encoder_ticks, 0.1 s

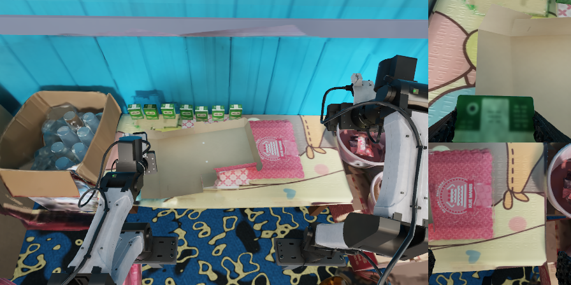R joints -14 77 99 -84 -5 -11, 277 -310 318, 47 -1 -88, -3 -100 0, 94. L joints 1 47 30 -28 -5 -6, 263 276 133, 70 9 -71, 13 -99 0, 49. Camera -147 49 854, 55 -1 -83, 1 -100 1
1889,2930,3178,1094,1986,1918,94,2054,2586,2388,1730,1990,1985,49

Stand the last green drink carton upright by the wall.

1889,2930,3178,1094,1986,1918,94,1970,2639,2440,1775,1878,1893,42
